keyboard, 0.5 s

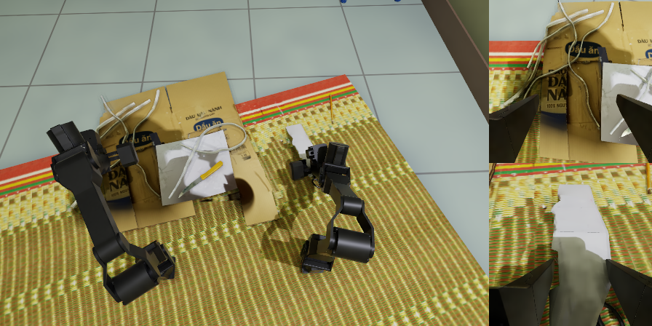R 233 882 469, -14 71 69, 98 0 20, 51. L -393 703 378, -19 81 55, 94 0 33, 86. Camera 928, 0 89 46, 100 0 0

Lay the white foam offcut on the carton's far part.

R> a23 r63 w10 i1 e2 l5 x10
